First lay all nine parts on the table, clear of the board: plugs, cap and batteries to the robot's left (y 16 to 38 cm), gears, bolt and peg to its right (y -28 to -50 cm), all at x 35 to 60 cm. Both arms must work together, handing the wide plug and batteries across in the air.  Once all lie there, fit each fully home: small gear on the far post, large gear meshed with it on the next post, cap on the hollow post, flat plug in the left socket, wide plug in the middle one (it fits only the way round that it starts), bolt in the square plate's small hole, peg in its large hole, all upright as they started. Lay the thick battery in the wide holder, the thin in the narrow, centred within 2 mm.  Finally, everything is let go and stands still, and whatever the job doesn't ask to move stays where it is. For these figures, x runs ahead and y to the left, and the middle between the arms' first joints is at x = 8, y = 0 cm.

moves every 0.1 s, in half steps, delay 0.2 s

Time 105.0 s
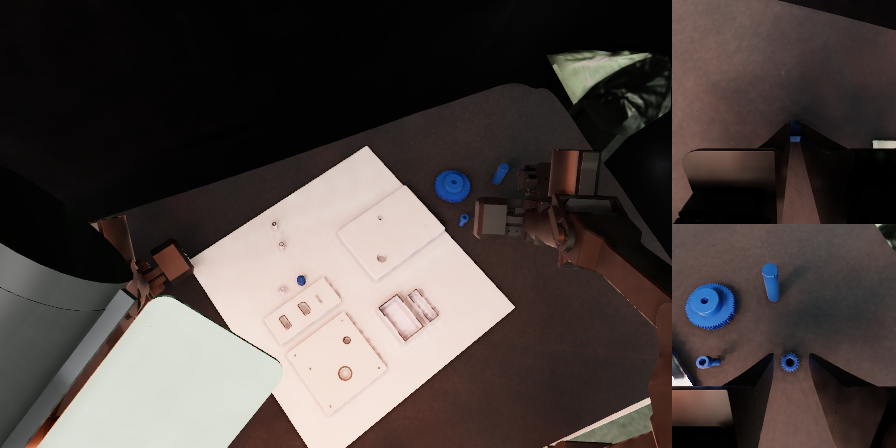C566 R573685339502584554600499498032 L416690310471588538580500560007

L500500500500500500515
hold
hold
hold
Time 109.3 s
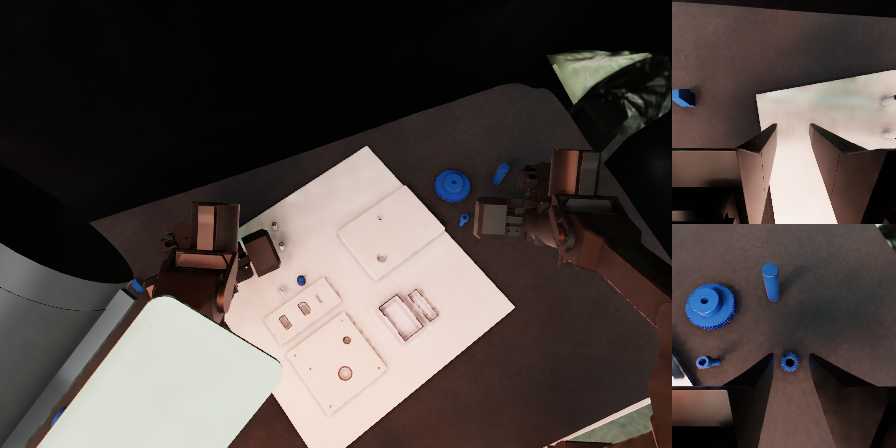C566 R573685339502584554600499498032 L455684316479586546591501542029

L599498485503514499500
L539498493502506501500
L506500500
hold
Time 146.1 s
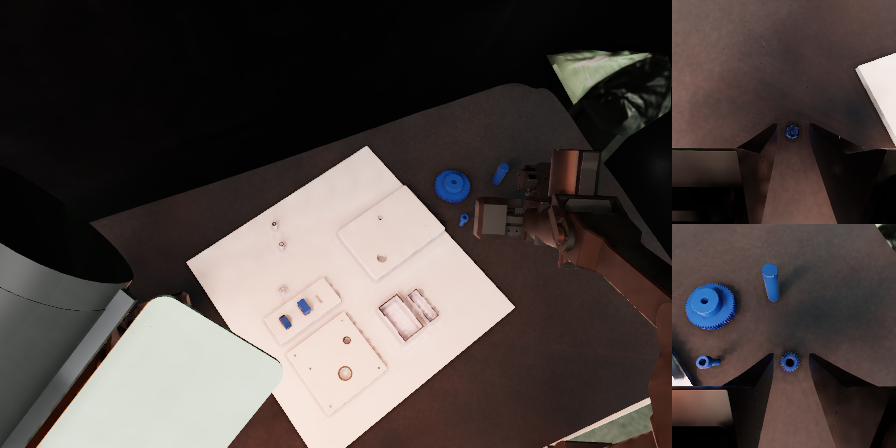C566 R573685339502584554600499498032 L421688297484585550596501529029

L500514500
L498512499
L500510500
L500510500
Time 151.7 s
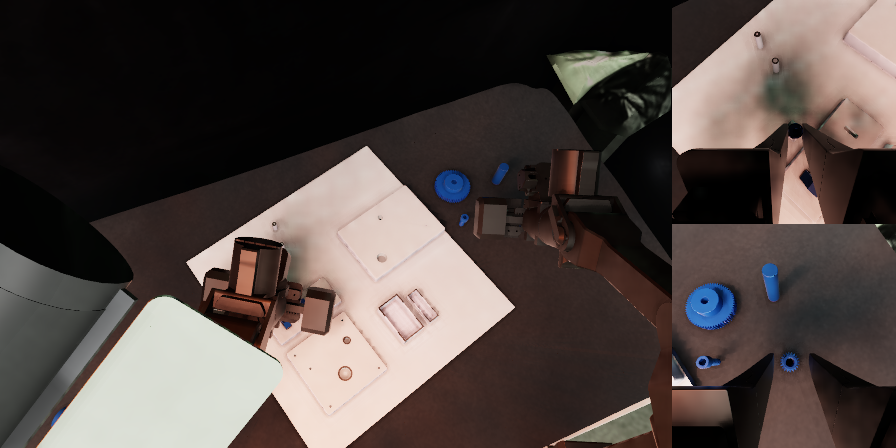C566 R573685339502584554600499498032 L476687308510585552598500481010

L499502502
L500506500
L502508501
L502504501
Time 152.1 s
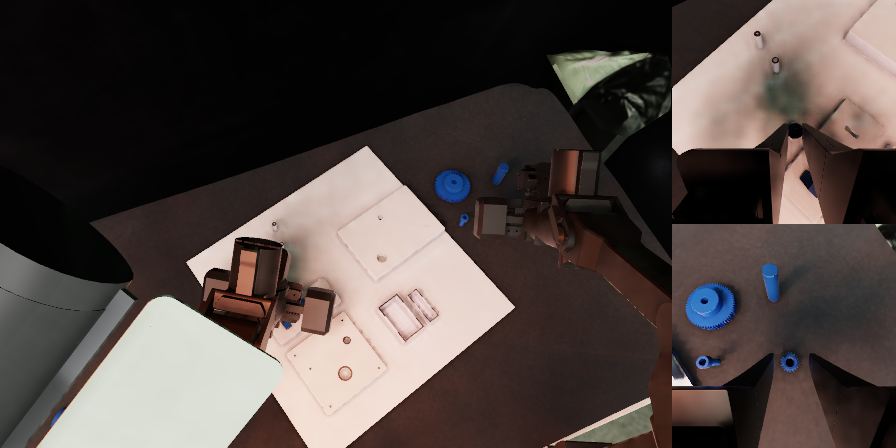C566 R573685339502584554600499498032 L476687308510585552598500481010

hold
hold
hold
L500498500
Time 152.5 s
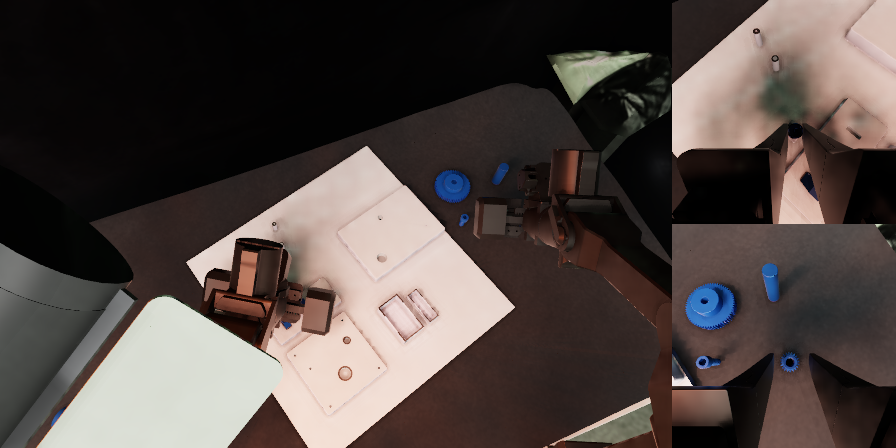C566 R573685339502584554600499498032 L476688308510585552598500481010

hold
L499498502501500503514
L500500500499500502514
L500498500500500500510
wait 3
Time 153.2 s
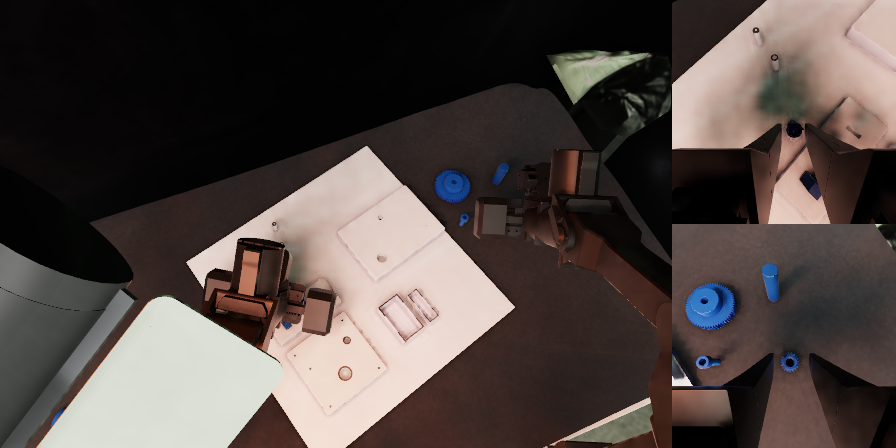C566 R573685339502584554600499498032 L476688308509585551598501481022

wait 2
L500492500
L500482500
L500476500
L500474500
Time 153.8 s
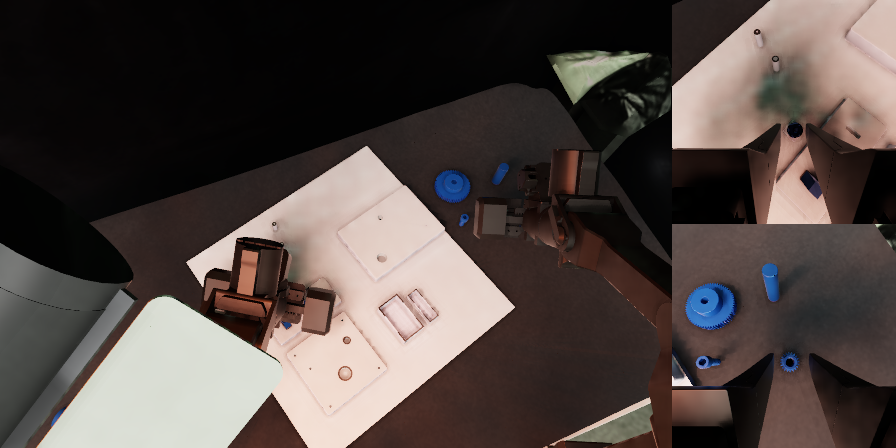C566 R573685339502584554600499498032 L476687308509585551598501481023

L500478500500500500508
L500478500500500500508
L500486500
L502494501
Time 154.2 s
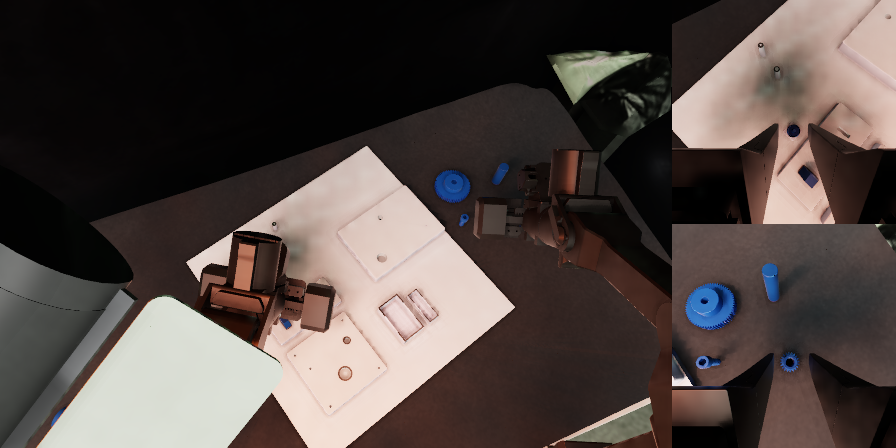C566 R573685339502584554600499498032 L476682308509585551598501481030

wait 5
L489502500500494500500
L455508490496478499500
L409512476491456495500
L369516457488434493500
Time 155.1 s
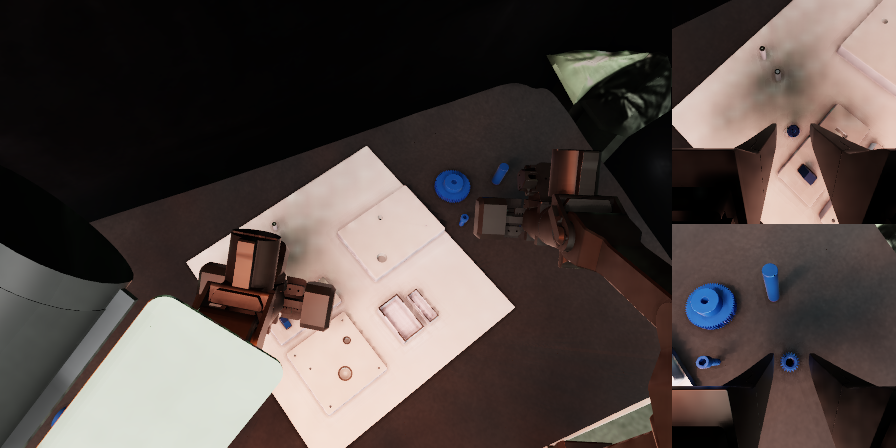C566 R573685339502584554600499498032 L474681308508585551599500483030

L346516438488420493500
L333518421489410494500
L339518404489406494500
L354518392491408495500
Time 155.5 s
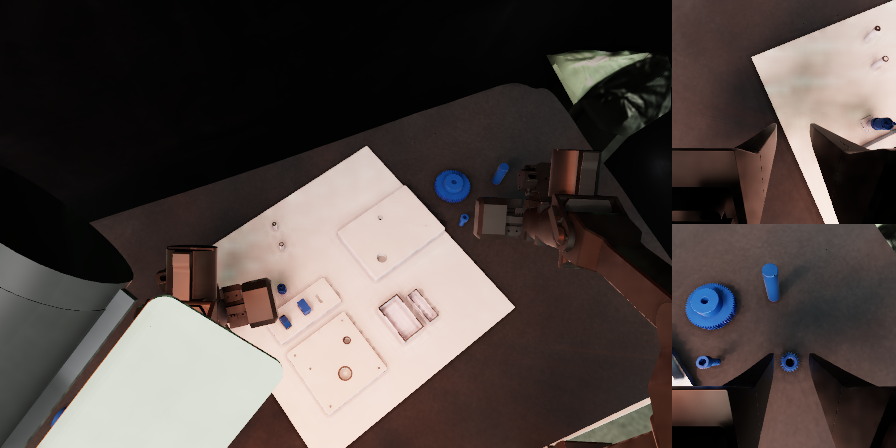C566 R573685339502584554600499498032 L448684299489589544595498530030

L374514389494414498500
L401510398496426501500
L430508417497442501500
L459504447500466500500
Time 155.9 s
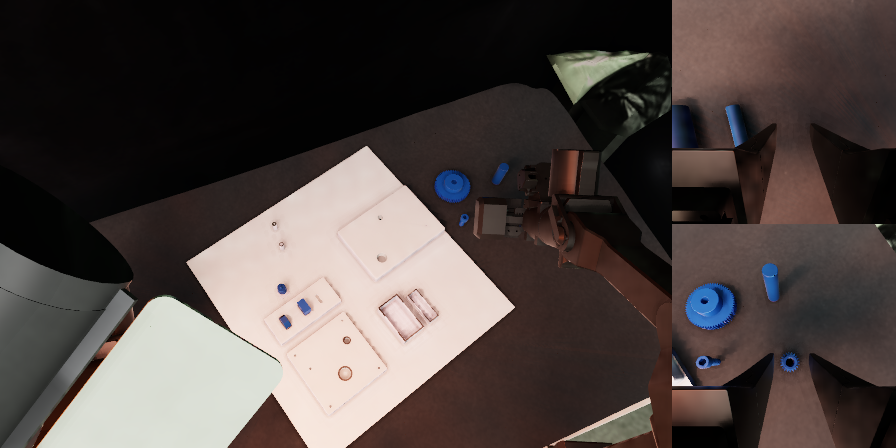C566 R573685339502584554600499498032 L420687278468592525560499580030

L485502477500486500500
L497500497
hold
hold
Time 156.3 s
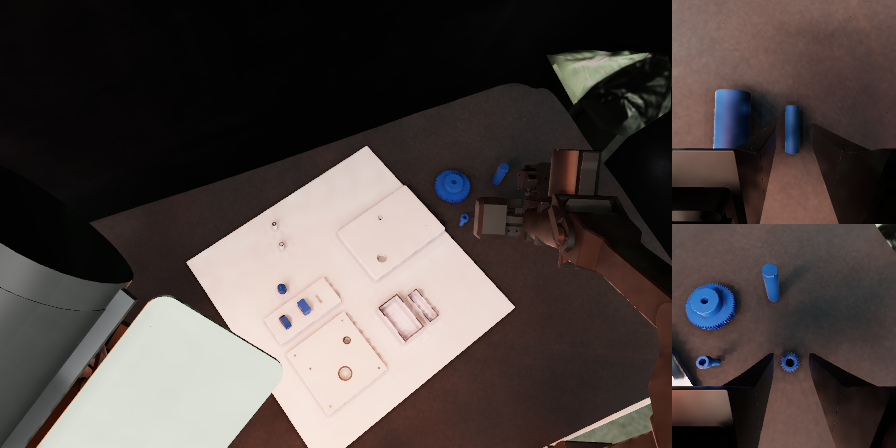C566 R573685339502584554600499498032 L412687269463592517542500591030

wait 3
L501506498
L499514497
L499520497
L498520499
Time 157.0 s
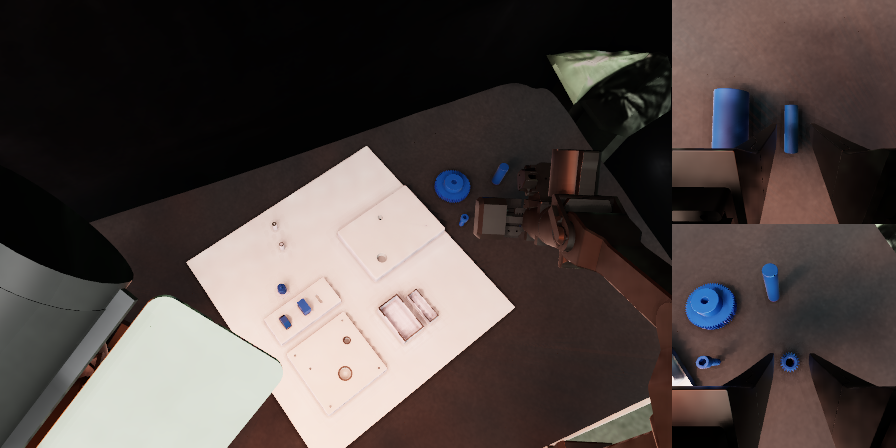C566 R573685339502584554600499498032 L412688269463591517542500591030

L499518497
L500514500
L500508500
hold
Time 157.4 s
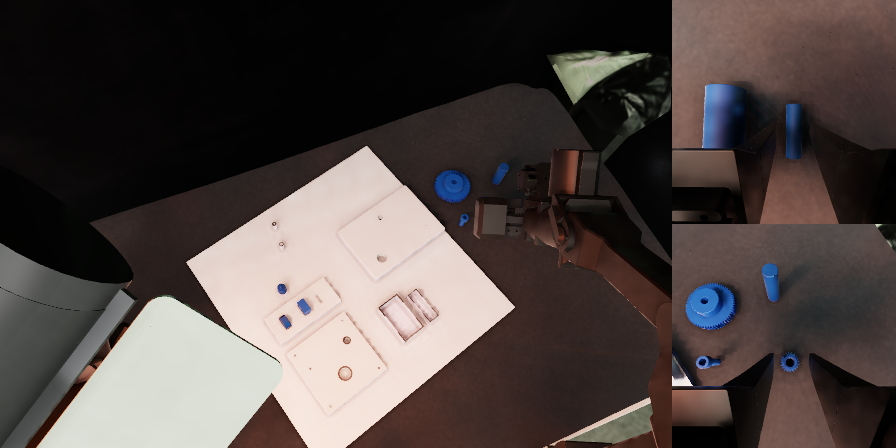C566 R573685339502584554600499498032 L412691269463591517542500591030

L501502498498500499477
L501500498500502500477
L501502498500500500490
hold
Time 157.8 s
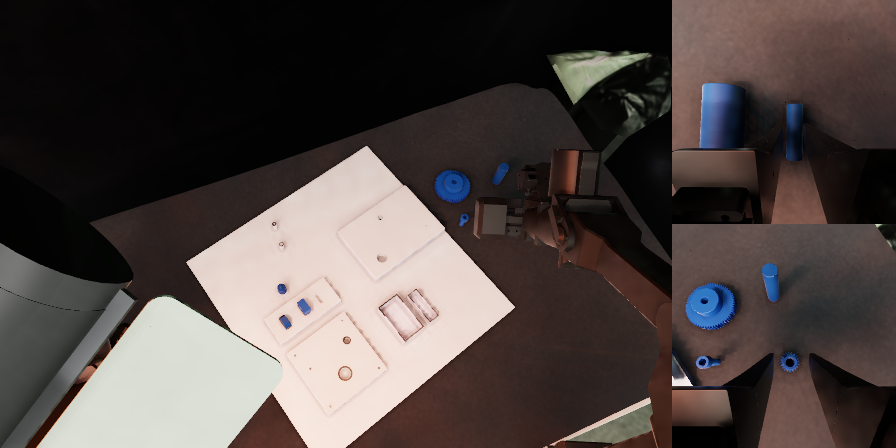C566 R573685339502584554600499498032 L412692269463592517542500591015

hold
hold
L500496500
L500494500
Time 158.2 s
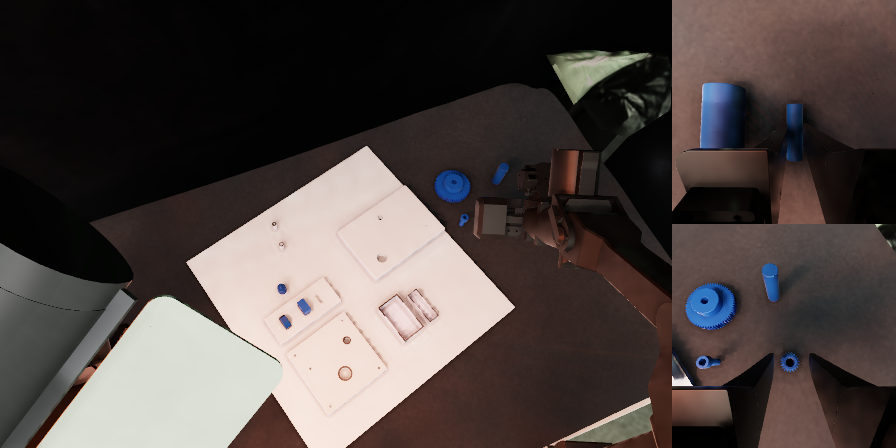C566 R573685339502584554600499498032 L412692269463591517542500591011

L500482500
L499472502
L500470500
L500470500
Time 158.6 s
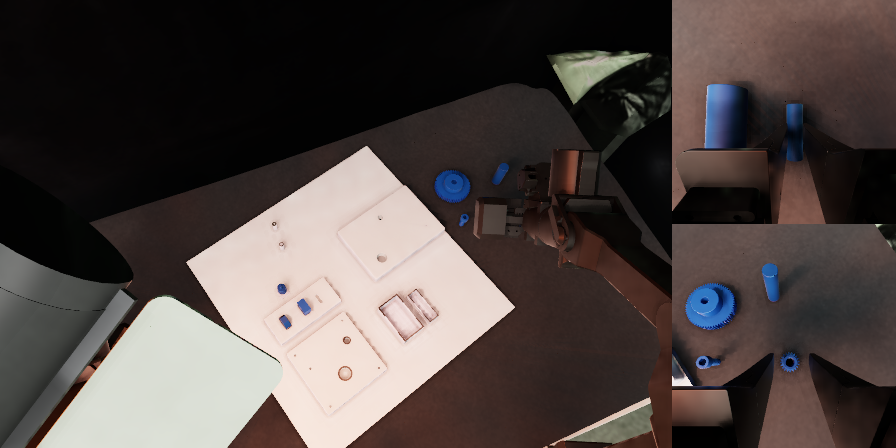C566 R573685339502584554600499498032 L412690269463592517542500591011

L500470500
L502470501
L502482501
L500494500
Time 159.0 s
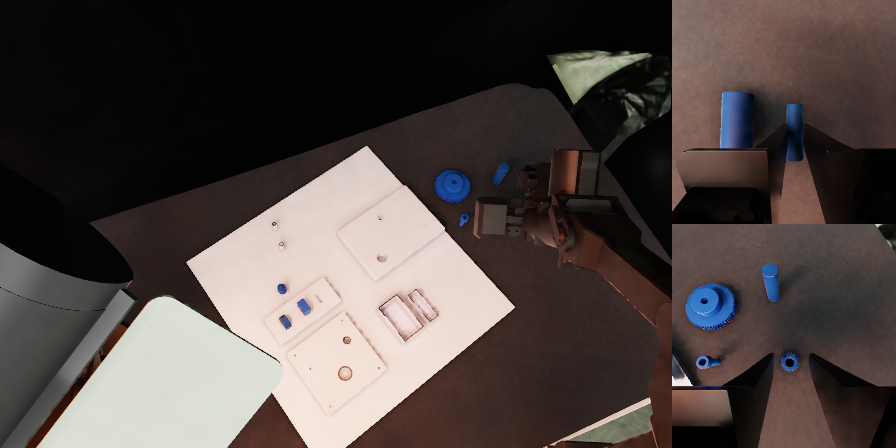C566 R573685339502584554600499498032 L412684269463592517542500591011

hold
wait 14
L505498508500502500500
L524494534503506499500
L548488566504510499500
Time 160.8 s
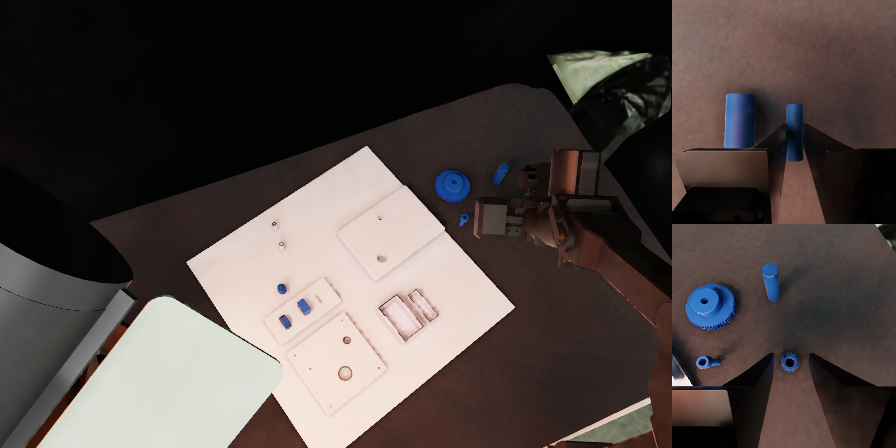C566 R573685339502584554600499498032 L412683269463592517542500591011

L578486596505514498500
L612484615507518498500
L647486623510522497500
L680488620510524495500
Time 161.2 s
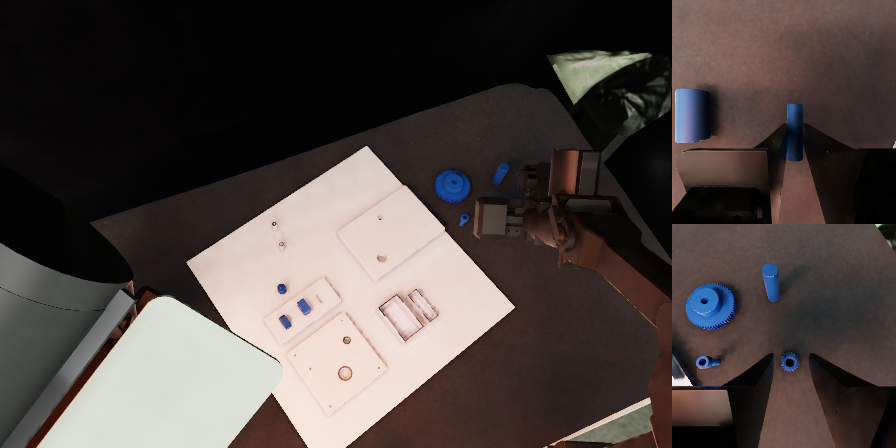C566 R573685339502584554600499498032 L424681284466591522549497587011

L709492605509526493500
L734498582509528493500
L744504554509526493500
L747508523507524492500
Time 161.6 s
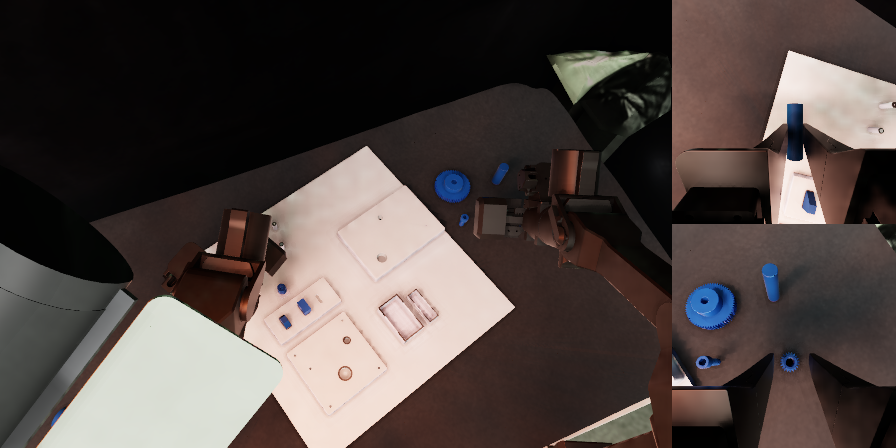C566 R573685339502584554600499498032 L461680306473591533563490577011

L734510495508522490500
L708510473507522492500
L672512464505518493500
L627510465502512494500
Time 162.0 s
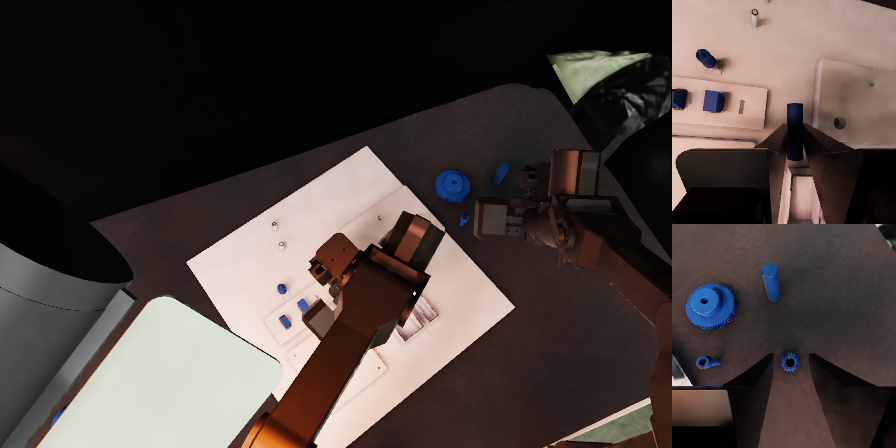C566 R573685339502584554600499498032 L509682309485590541574483565011

L575506476501506496500
L529502489
L504500499
hold
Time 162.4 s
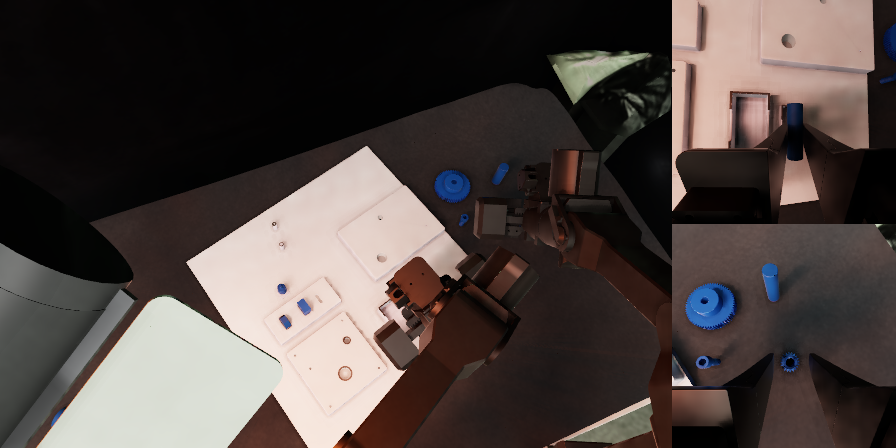C566 R573685339502584554600499498032 L531684302490590543578480559011

hold
hold
hold
L500506500
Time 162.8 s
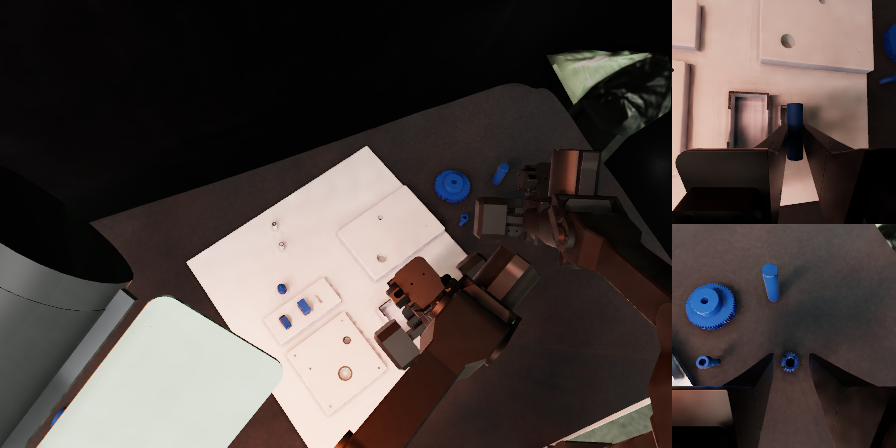C566 R573685339502584554600499498032 L531684303490589544578480559011

L501508498
L501508498
L501508498
L500510500
L502508501
L500510500
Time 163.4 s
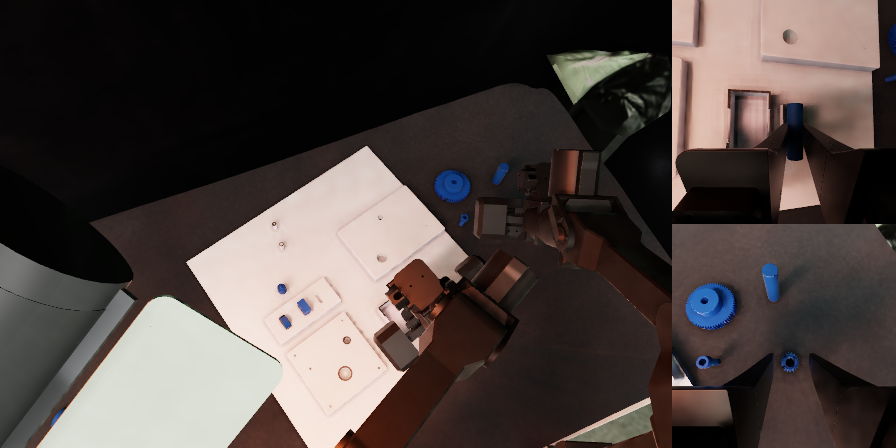C566 R573685339502584554600499498032 L531686302490589544578480559011

L501510498
L500506500
L500504500
L501506498
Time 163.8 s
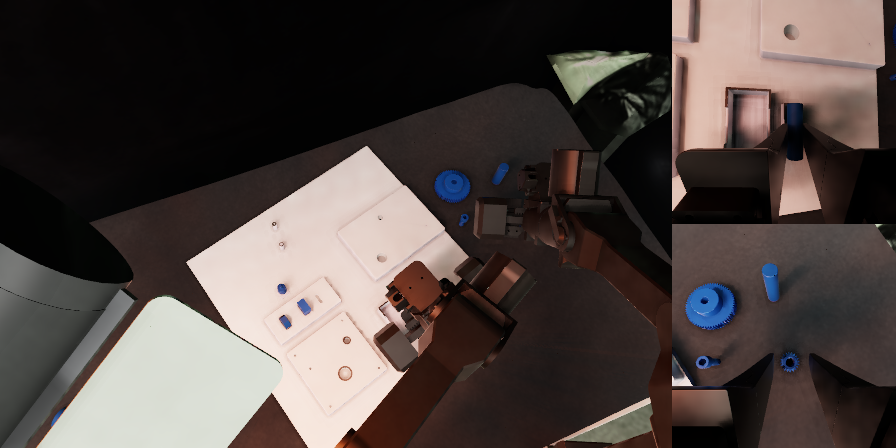C566 R573685339502584554600499498032 L531687302490589544578480559011

L500506500
L502504501
L500504500
L499504502
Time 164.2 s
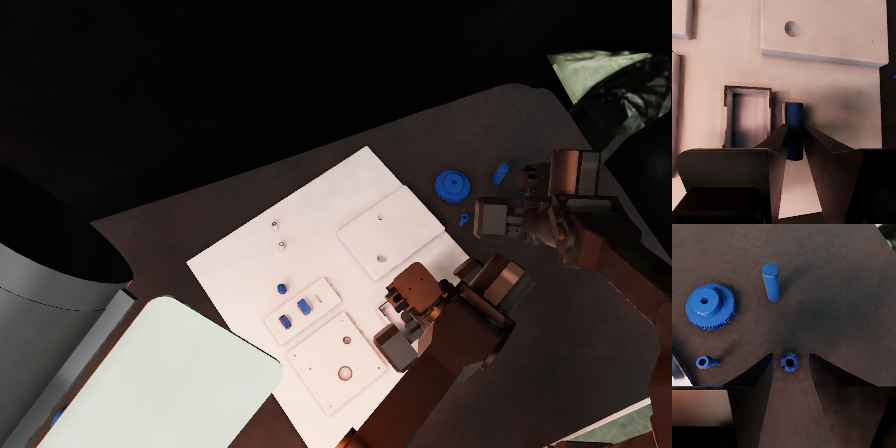C566 R573685339502584554600499498032 L531688302490589544578480559011

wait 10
L501500498
L501498498
L501498498500500500514
L501502498500500500514
L498500499500500500510
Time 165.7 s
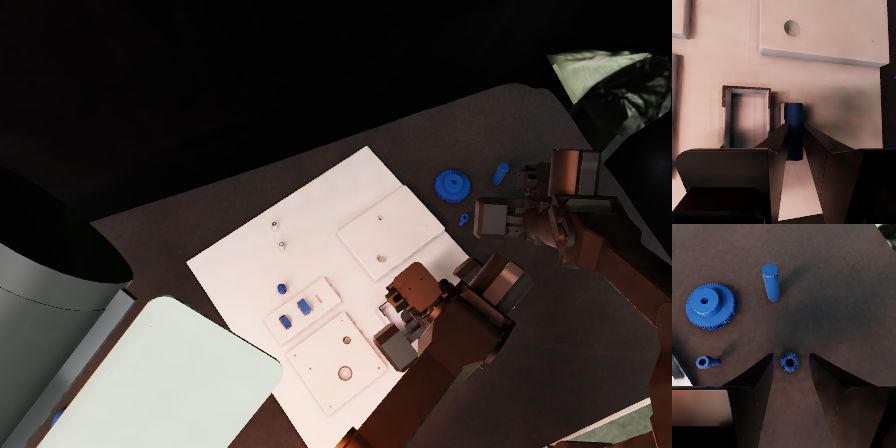C566 R573685339502584554600499498032 L531689303490589544578480559013

hold
hold
hold
hold
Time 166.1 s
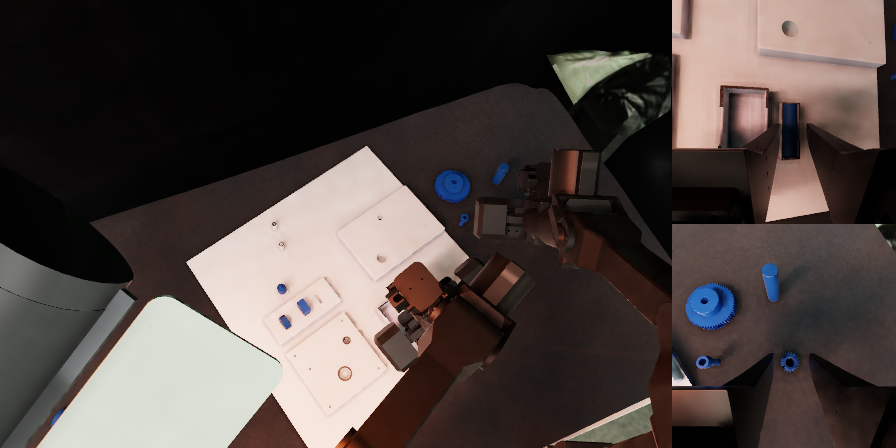C566 R573685339502584554600499498032 L531688303491589544578479559024

L498490499
L500478500
L501472498
L499468502
L501480503503500499525
L504492501502500501525
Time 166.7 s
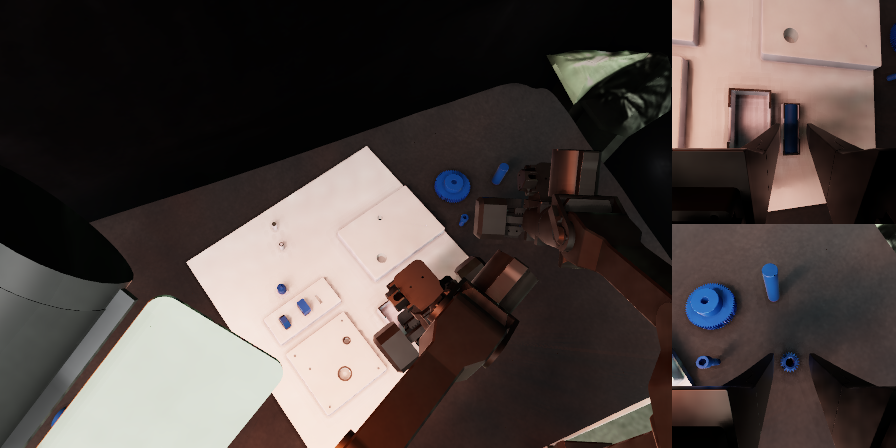C566 R573685339502584554600499498032 L531685302490590543578480559024

L501496503502500501512
L501498503
L502496501
L501496503
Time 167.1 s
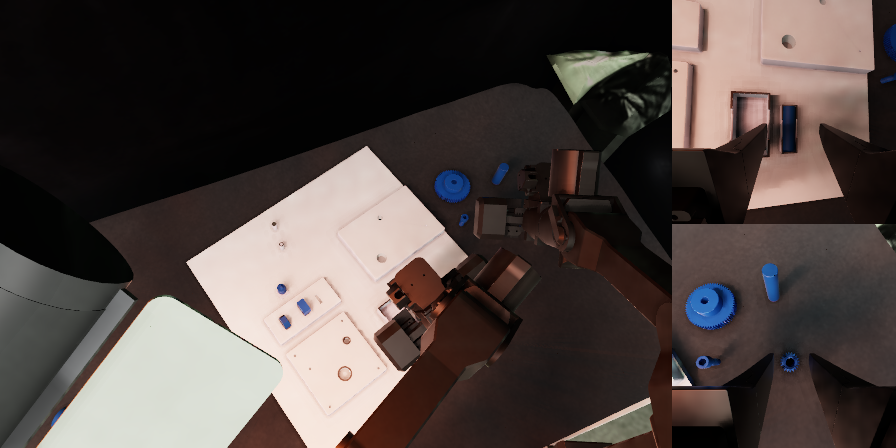C566 R573685339502584554600499498032 L530684302489589544578480559048

hold
hold
hold
hold
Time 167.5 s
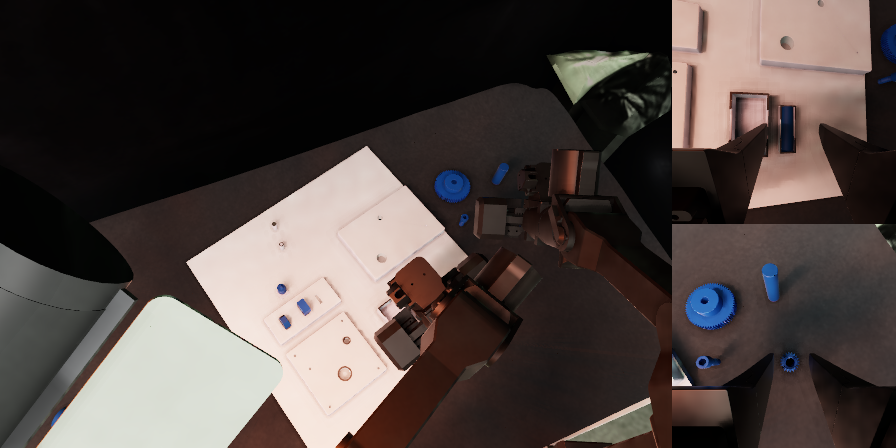C566 R573685339502584554600499498032 L531683302490589544578480559048

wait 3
L490498503
L461498514497496501500
L420492527497492503500
L376486536499488504500
L337484535496486505500
L308484525495484507500
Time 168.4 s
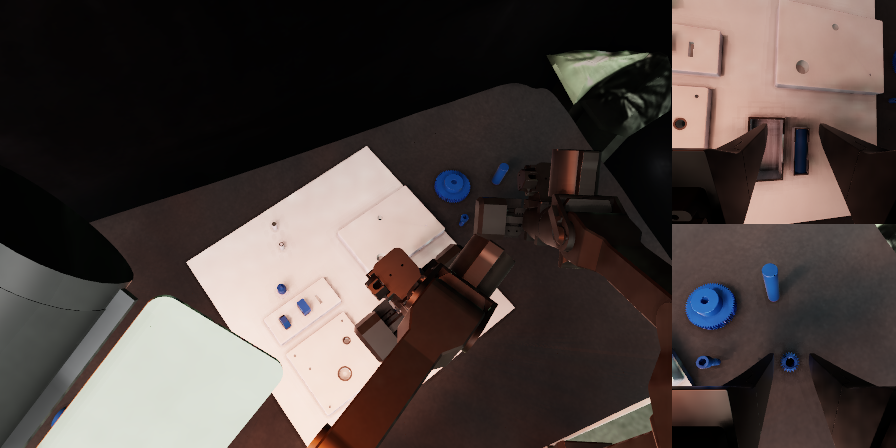C566 R573685339502584554600499498032 L520682306487590542576482562048

L287486506493482508500
L275488483494480506500
L270492455494480506500
L275496428494478506500
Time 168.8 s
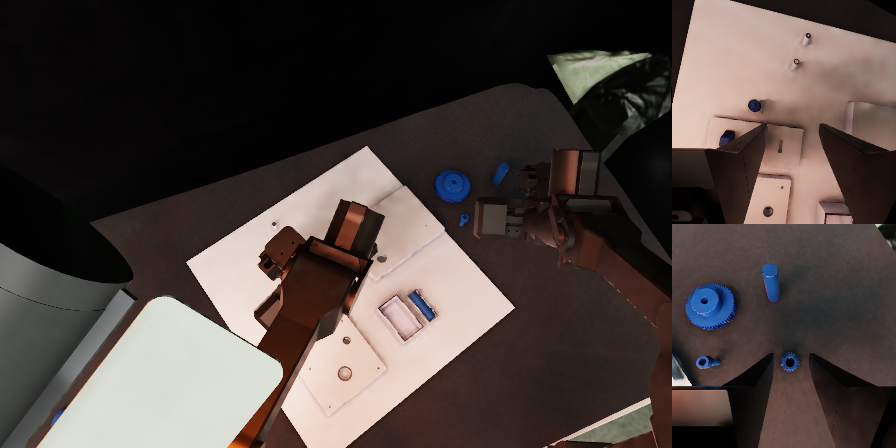C566 R573685339502584554600499498032 L481679310479590537569487571048

L291504401492478505500
L313508382492480505500
L338512372492480505500
L369516368492482504500
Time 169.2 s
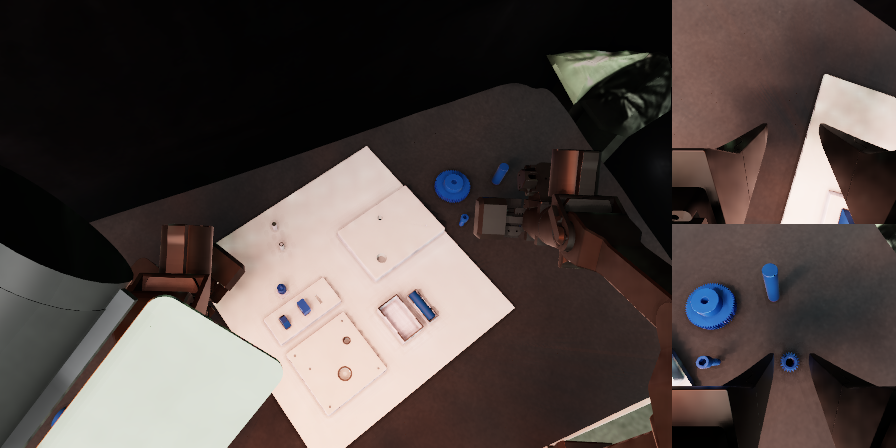C566 R573685339502584554600499498032 L437678294470591529557493582048

L397518372493484502500
L423520383495486502500
L446518402495488502500
L466512428497490501500
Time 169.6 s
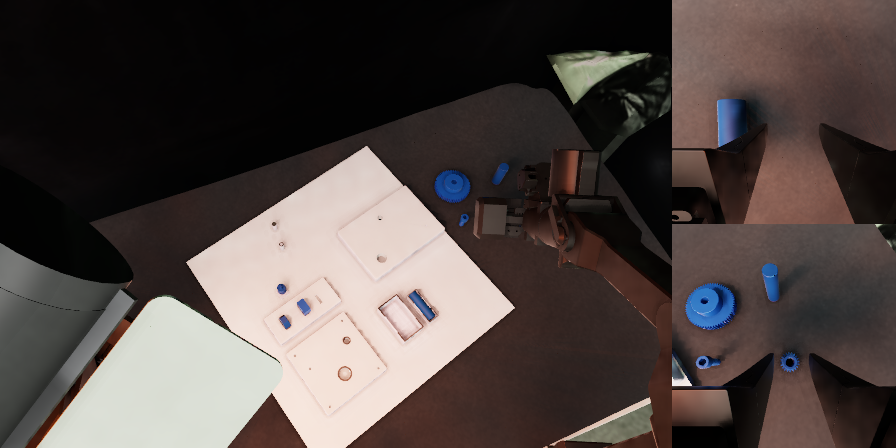C566 R573685339502584554600499498032 L412681269465591520547498588048

L483508458
L493502483
hold
hold
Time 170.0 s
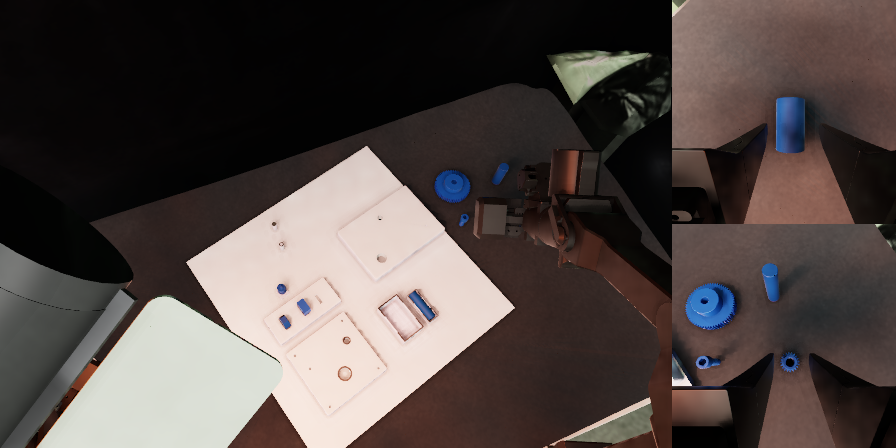C566 R573685339502584554600499498032 L405683256463592517542500591048

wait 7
L499508502
L499516502
L497520501
L497520503
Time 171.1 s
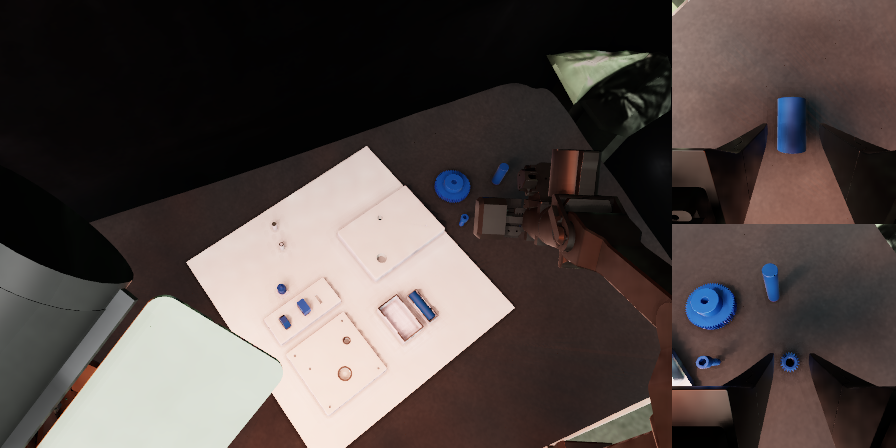C566 R573685339502584554600499498032 L405683256463591517542500591048

L496520501500502500500
L497518501
L497514501
L499512502
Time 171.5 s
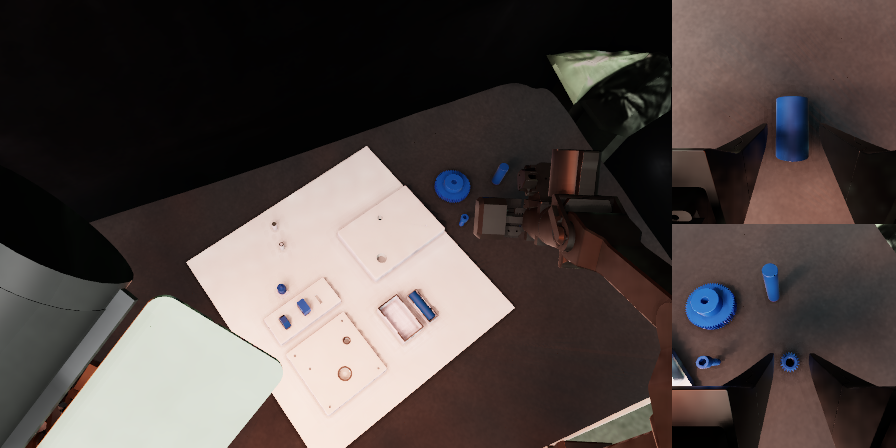C566 R573685339502584554600499498032 L405687256464591518543500590048

L499510502
L500508500
hold
L500500500498500499475
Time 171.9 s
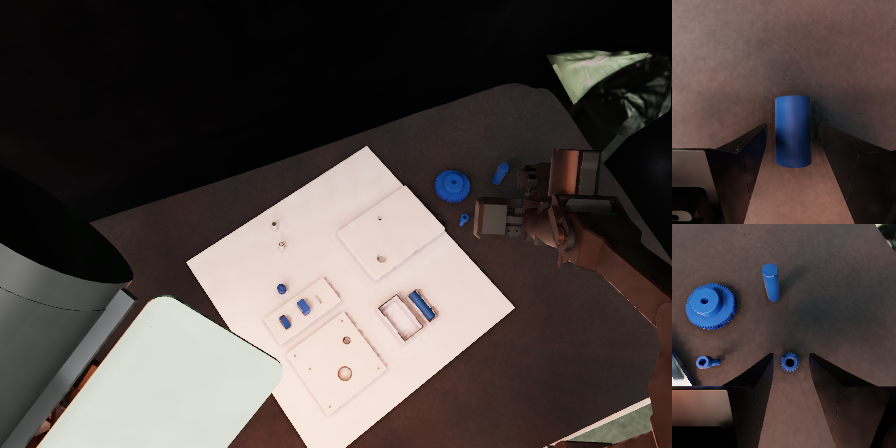C566 R573685339502584554600499498032 L404690256464591518543500590048

L500500500500500500475
L500500500500500500487
L500500500500500500495
L499498502500500500495
